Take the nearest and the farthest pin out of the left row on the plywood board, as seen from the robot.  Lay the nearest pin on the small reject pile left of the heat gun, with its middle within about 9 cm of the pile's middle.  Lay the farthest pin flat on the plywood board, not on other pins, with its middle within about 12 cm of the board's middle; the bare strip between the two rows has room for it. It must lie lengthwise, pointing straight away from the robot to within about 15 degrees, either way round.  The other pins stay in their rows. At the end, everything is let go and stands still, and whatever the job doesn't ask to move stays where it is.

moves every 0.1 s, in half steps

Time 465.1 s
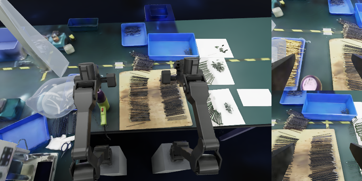C559 R550654370502563578600493503087 L452655364496565576600496509087

L509506495499506502500
L533524483498522509500
L560546465498542516500
L583568448497560523500
L590578435498568526500
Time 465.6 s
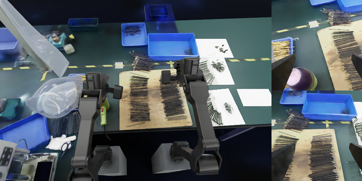C559 R550654370502563578600493503086 L466665356512567573597507478087

L589582427500570526500
L578580429503566522500
L561566441505554516500
L536540462504536511500
L515514484505514504500
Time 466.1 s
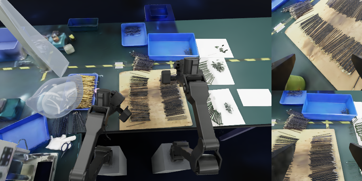C559 R550654370502563578600493503086 L481680342534569564576521438087

L502502497
hold
hold
hold
L512524497492510504500
L543588480477536513500
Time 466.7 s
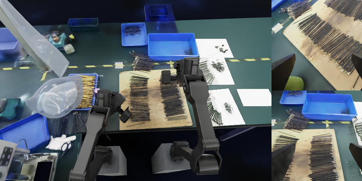C559 R550654370502563578600493503086 L483684342536571560572520434087

L571656451461562521500
L577686413451578521500
L560666395455574516500
L535606416471552508500
L512544461488522503500
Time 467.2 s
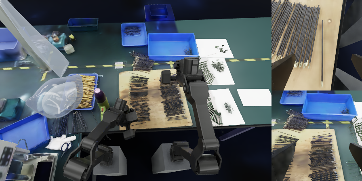C559 R550654370502563578600493503086 L498719322546588512525500403087

L502508494
hold
hold
hold
L500504503500500500460
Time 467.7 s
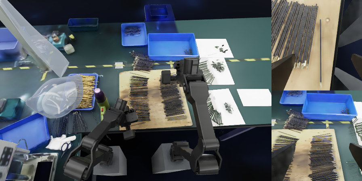C559 R550654370502563578600493503086 L498720321546588511525499403079

L500508503500500500460
L502510501500500500460
L502512501500500500468
L500512503500500500490
L502512501
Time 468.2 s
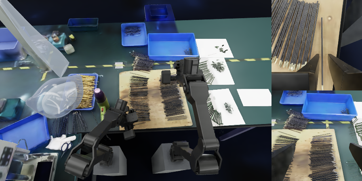C559 R550654370502563578600493503086 L498722322546588511525499403016

L500510503500500500505
L502512501
L502510501
L500508500
L498508499
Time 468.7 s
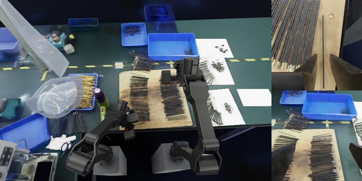C559 R550654370502563578600493503086 L498725322546588511525499403019

L500508497
L500508500
L501508498
L500504500
hold
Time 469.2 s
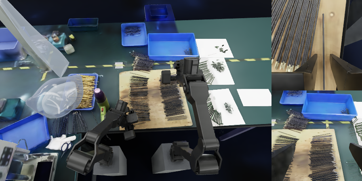C559 R550654370502563578600493503086 L498726322546588511525499403019

L500502497500500500482
L498502499500500500482
L500502500500500500495
hold
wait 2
L500492500
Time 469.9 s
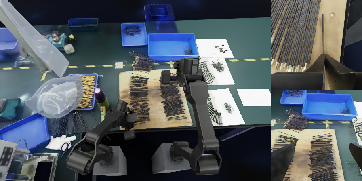C559 R550654370502563578600493503086 L498726322546588511525499403000

L501482498
L500476500
L500474500
L502474501
L500472500
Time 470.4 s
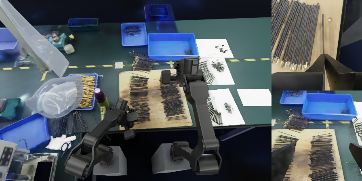C559 R550654370502563578600493503086 L498720322546588511525499403000

L499482502
L500494500
hold
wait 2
L494492505501496498500
L475476513504486498500
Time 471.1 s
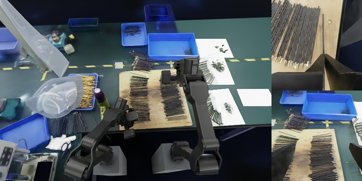C559 R550654370502563578600493503086 L497718323546588512527500404000

L448454525507470498500
L425432525510456497500
L403418518513446500500
L392412500513438500500
L389412480516434499500
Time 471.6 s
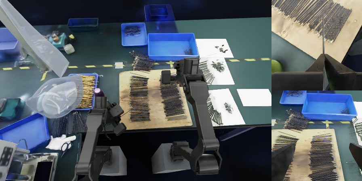C559 R550654370502563578600493503086 L475700327535585539564508424000

L399418460517434501500
L414430444515436504500
L436442436513440503500
L456458436510448503500
L473472449508462503500
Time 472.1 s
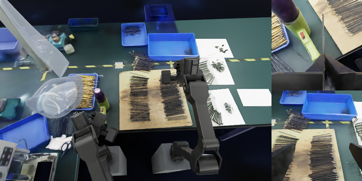C559 R550654370502563578600493503086 L458685313508579560593517466000

L489484469506478502500
L497494488503490500500
hold
hold
hold
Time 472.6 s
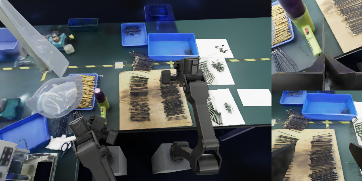C559 R550654370502563578600493503086 L457683311503578562595518473000

hold
L494500505
L479504517498494499500
L459512534495486496500
L439522546494480495500
L420534552492474494500
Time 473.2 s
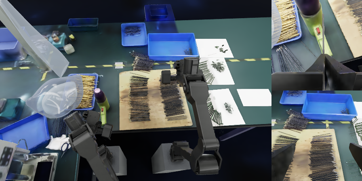C559 R550654370502563578600493503086 L447686318498580560597515483000

L404546550492470491500
L391560543490466490500
L387570532490464490500
L389582516493466490500
L395586502493466490500
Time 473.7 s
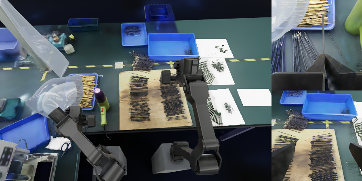C559 R550654370502563578600493503086 L420703325490585551599505511000

L407588489493468490500
L423580481495472491500
L441572475495476491500
L460556480498482493500
L477534487498490496500
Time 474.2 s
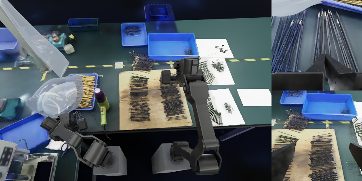C559 R550654370502563578600493503086 L404720320485588545595500531000

L490514493
hold
hold
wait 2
L500506503
L499510504
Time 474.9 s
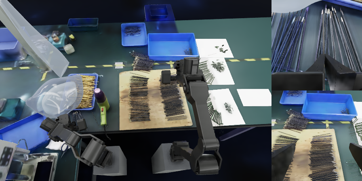C559 R550654370502563578600493503086 L403722320485588544595499532000

L500514503
L500514503
L500514503
L499512504
L500508503501500498516
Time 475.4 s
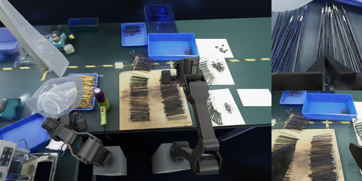C559 R550654370502563578600493503086 L403725321485588544595500532001

L502504501500500500516
L501500498500500500513
hold
hold
hold
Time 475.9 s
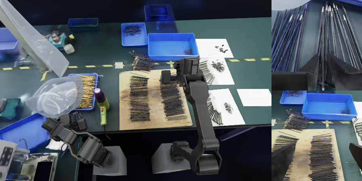C559 R550654370502563578600493503086 L403725321486588544595499532015

hold
L500490497
L502480494
L502474491500500500525
L502474491500500500525
L502474491500500500513
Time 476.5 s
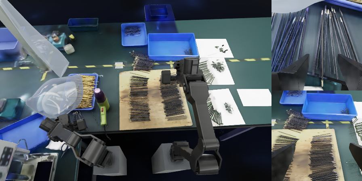C559 R550654370502563578600493503086 L403720320486588544595499532042

L503472492
L501484496
L500494500
hold
hold
R498500503498498499500
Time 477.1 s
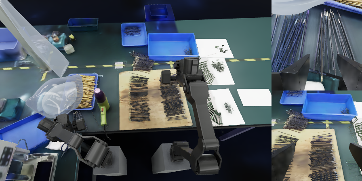C559 R550654370502563578600493503086 L404717319486588544595499532041

R492504514497494498500
R484510528493486492500
R474514543490478490500
R467518556489472489500
R460526565487468487500
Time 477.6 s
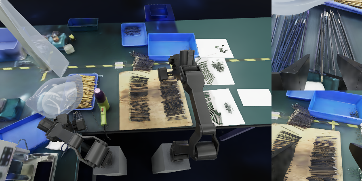C559 R545657379494569572597487520086 L404717319486588545595499532041

R451534573487462485500
R445548579485458483500
R441560580484454485500
R437572578485452486500
R434582576487452487500
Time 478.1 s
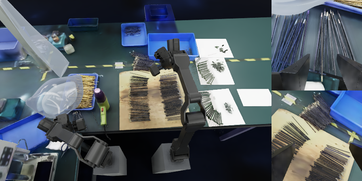C559 R530673397478579557580481556086 L404717319486588545595499532041

R432590572489452489500
R433596564489450491500
R434602553489452494500
R437602542491454495500
R440600532492458497500
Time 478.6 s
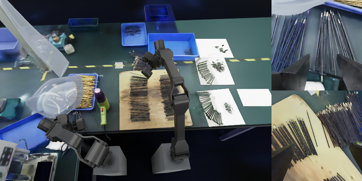C559 R515698409463585537550485585086 L404717319486588545595499532041

R446594524494462498500
R455582516496468499500
R465568509497474500500
R474552505499482502500
R485530503500490500500
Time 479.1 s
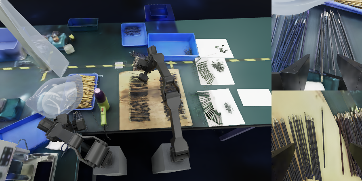C559 R507716411456586525529488595086 L404717319486588545595499532041

R494510501
hold
hold
hold
hold
R500506500500498500460
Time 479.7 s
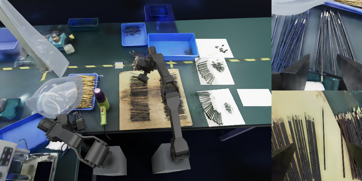C559 R506717411456586524528488595079 L404717319486588545595499532041

R498508503500498500460
R501512506500500500460
R500510507502500501461
R500510507502500501483
R501512506503500500494
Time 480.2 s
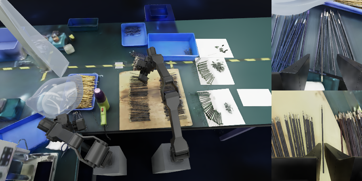C559 R506720412455586525528487595010 L404717319486588545595499532041

R501512506501500498507
R499514504
R501508506
R499510504
R499508504
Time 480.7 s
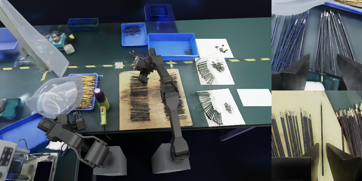C559 R506722413456586525528487595011 L404717319486588545595499532041

R500508503
R500508503
R500508503
R500506503
hold
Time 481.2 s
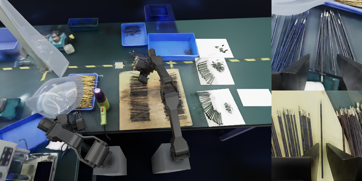C559 R506724414456586525528487595011 L404717319486588545595499532041

R500500500500500500489
R500502500500500500489
hold
hold
hold
R501490496
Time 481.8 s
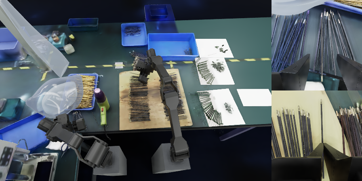C559 R506724414456586525528487595000 L404717319486588545595499532041

R502480494
R500474493
R500472493
R500474493
R500472493
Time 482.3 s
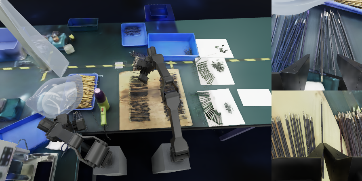C559 R506718412456586525528487595000 L404717319486588545595499532041

R502484497
R498492499
hold
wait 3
R501498498
R502498497498506499500
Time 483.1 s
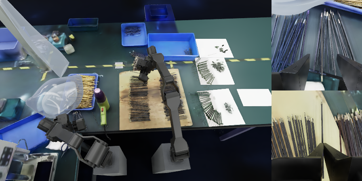C559 R506716411456586525528486595000 L404717319486588545595499532041

R505500494496512499500
R509498489496520499500
R512496484494526498500
R514498478492532497500
R518498473494536498500
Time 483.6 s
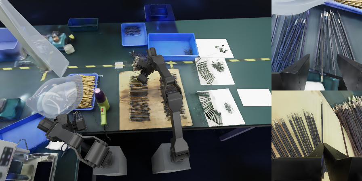C559 R508715408464589529546490588000 L404717319486588545595499532041

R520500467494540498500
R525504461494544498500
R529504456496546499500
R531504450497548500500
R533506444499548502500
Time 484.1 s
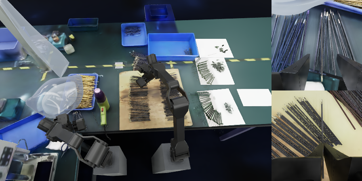C559 R514715399479590538576491564000 L404717319486588545595499532041

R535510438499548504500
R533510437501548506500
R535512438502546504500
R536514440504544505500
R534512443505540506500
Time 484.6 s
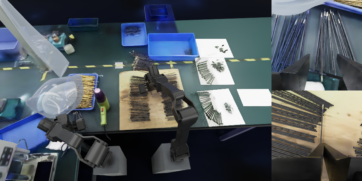C559 R522717385493588546595492530000 L404717319486588545595499532041

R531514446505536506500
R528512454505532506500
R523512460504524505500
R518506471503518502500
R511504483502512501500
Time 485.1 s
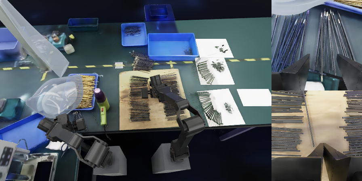C559 R528719376500586550600495508000 L404717319486588545595499532041

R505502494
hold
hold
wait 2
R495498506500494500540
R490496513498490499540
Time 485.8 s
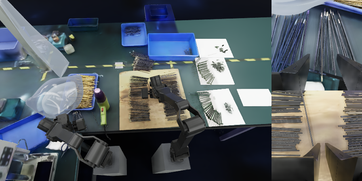C559 R528719377500586551600495508018 L404717319486588545595499532041

R489496514497490500532
R489494511499490502511
R491496511500490500500
R491496511498492499500
R490498510498492499500
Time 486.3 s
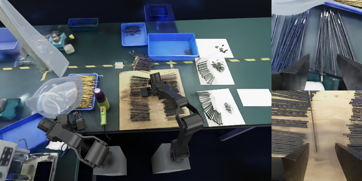C559 R526718379497587549599495515040 L404717319486588545595499532041

R494498508497494500500
R494496508499494502500
R494496508500494500500
R493496510500494500500
R494498508500494500500
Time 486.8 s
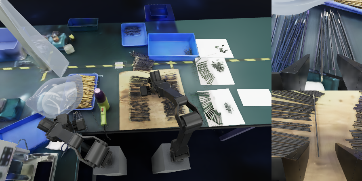C559 R524717381494587548598495520040 L404717319486588545595499532041

R494500505
R495498506500496500500
R494496508498494499500
R494496508498494499500
R492498507500494500500
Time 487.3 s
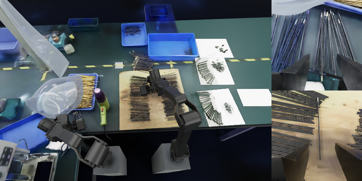C559 R523717382492588547597495525040 L404717319486588545595499532041

R492498507500494500500
R495496506
R498498503
hold
hold
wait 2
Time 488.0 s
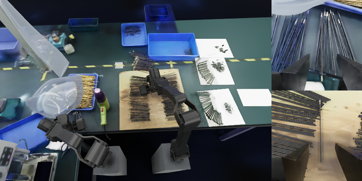C559 R522717383491588547596495527040 L404717319486588545595499532041

R499506502499498502474
R496510505499498502474
R498514506500500500486
R500512507501500498508
R498512506
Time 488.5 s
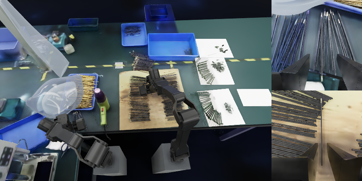C559 R522719384491588547596496528013 L404717319486588545595499532041

R499516504
R499516504
R501514506
R500514503
R500510500
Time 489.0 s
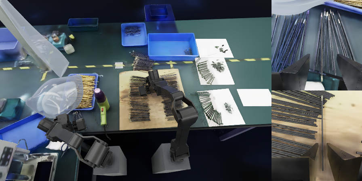C559 R522723385491588547596495528013 L404717319486588545595499532041

R500508500
R502508501
R503510500
R501510498
R500506500
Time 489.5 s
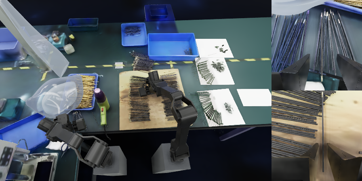C559 R522724385491588547596495528013 L404717319486588545595499532041

hold
R500502500500500500487
R502502501500500500487
hold
hold
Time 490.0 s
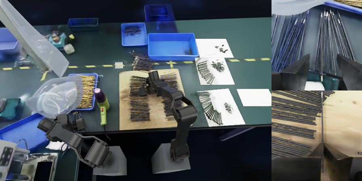C559 R522724385491588547596495527000 L404717319486588545595499532041

hold
hold
R500488500
R500478500
R499468502
R499466502
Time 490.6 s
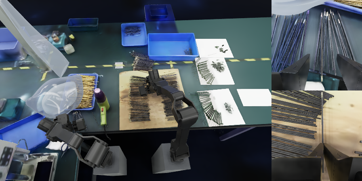C559 R522721385491588547596495528000 L404717319486588545595499532041

R502478501
R502492501
hold
hold
R514502488497514500500
R538508461492538501500
